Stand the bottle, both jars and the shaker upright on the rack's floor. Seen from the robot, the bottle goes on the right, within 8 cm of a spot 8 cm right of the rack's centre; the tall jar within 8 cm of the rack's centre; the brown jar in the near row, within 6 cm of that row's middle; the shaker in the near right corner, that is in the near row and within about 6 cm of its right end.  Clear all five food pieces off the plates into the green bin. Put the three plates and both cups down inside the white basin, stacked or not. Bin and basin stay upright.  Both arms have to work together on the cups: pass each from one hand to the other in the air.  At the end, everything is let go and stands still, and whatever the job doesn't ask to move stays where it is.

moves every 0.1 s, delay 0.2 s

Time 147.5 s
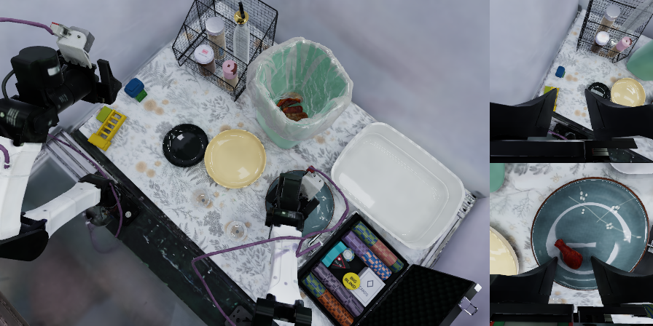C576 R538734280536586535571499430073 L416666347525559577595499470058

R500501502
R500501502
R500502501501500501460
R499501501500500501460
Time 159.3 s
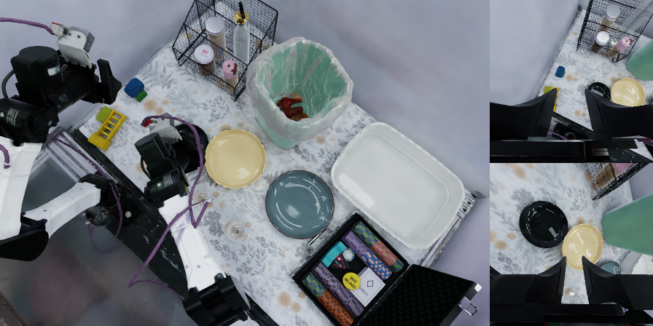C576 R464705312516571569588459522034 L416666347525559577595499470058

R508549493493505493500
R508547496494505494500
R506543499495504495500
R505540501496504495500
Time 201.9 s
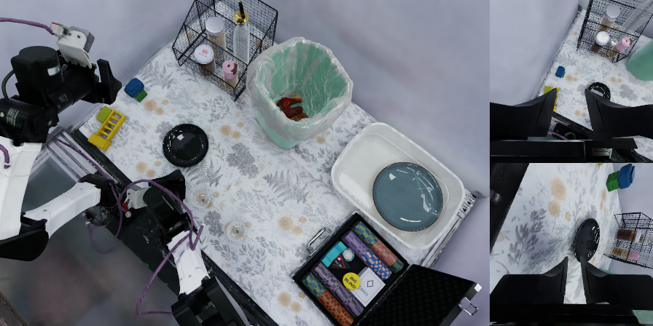C576 R443727299464558573518427567026 L416666347525559577595499470058

R496502511504499501500
R496502511504499501500
R497502509503500501500
R498500506
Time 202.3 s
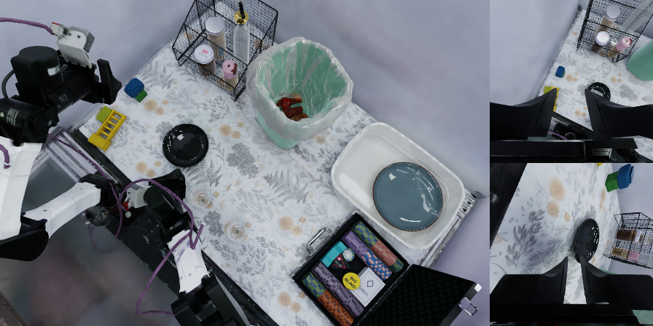C576 R443727300464557574519427566026 L416666347525559577595499470058

R499498504
R499497502
hold
hold
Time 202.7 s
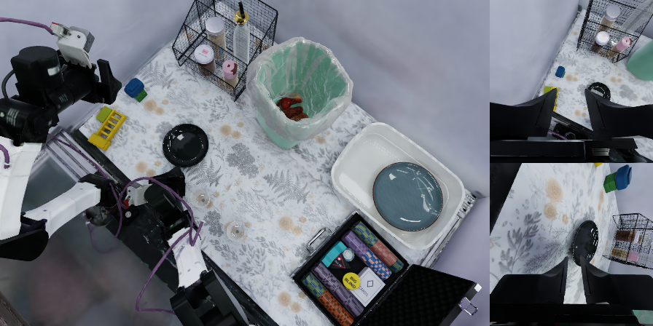C576 R442727302463555575519426564026 L416666347525559577595499470058

R501502499
R501501499
R501501499
R501502499
R501502499
hold
R501502499
R501501499
R501509505
R502516512
R503520516
R503519516
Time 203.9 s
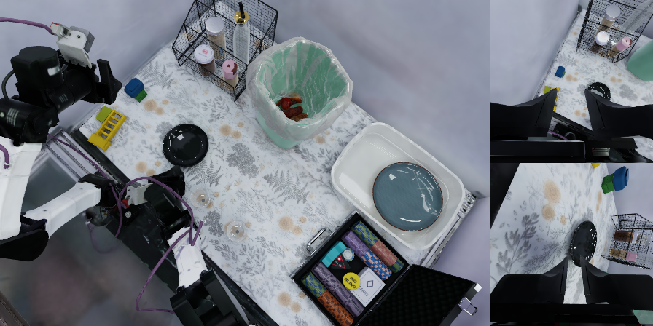C576 R442728303463555575519426564026 L416666347525559577595499470058

R501510512
R497501511503498502500
R496499508503498502500
R497500508502498501500
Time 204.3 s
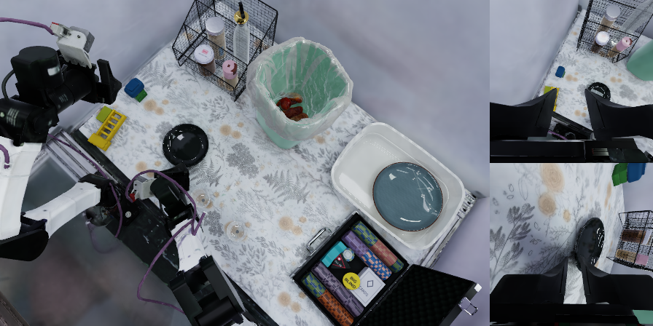C576 R444735307465557574518426565026 L416666347525559577595499470058

R498501508502499501494
R498502507501499501494
R499502505501500501495
R498500503
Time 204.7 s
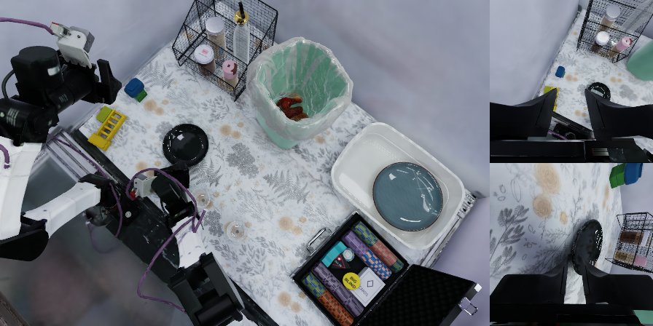C576 R444735309464556575518426565021 L416666347525559577595499470058

R498500502
R498500501
R498501500501499501488
R498502499501499501488
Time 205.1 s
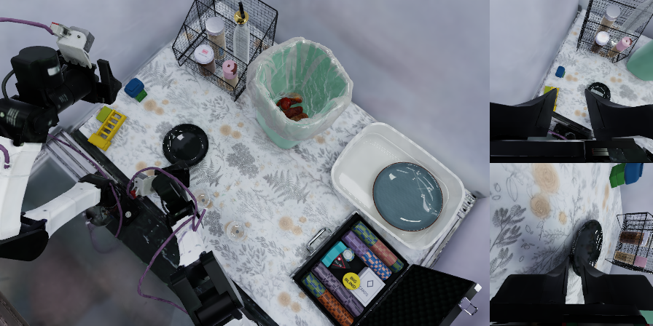C576 R444735309464556575518426564021 L416666347525559577595499470058

R498502499500500501483
R499501498500500501491
hold
hold
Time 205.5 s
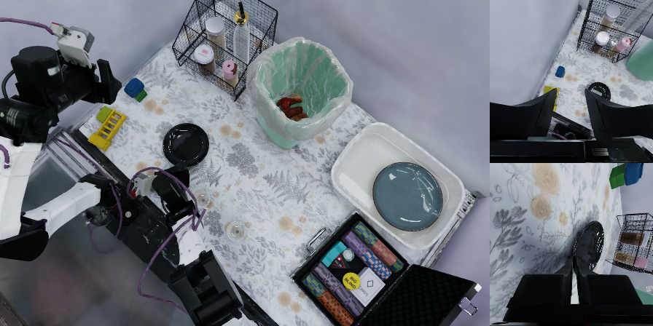C576 R443735309463556575518426564004 L416666347525559577595499470058

hold
R500489498
R500478498
R504461493500503500497
R508444487500506501497
R518432472501513501497
R526425460503521502497
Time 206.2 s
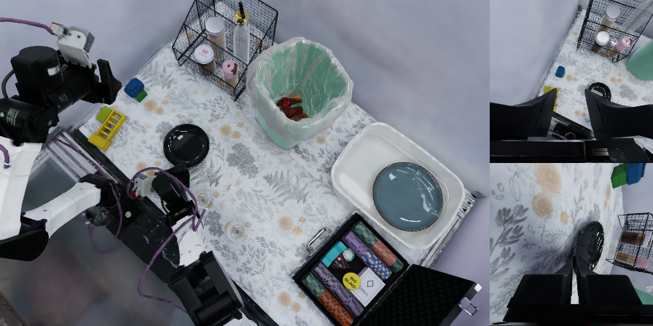C576 R444734308465558573517427567004 L416666347525559577595499470058

R535434447503526501497
R541447440500529500497
R547465449498529499497
R553476459498528498497
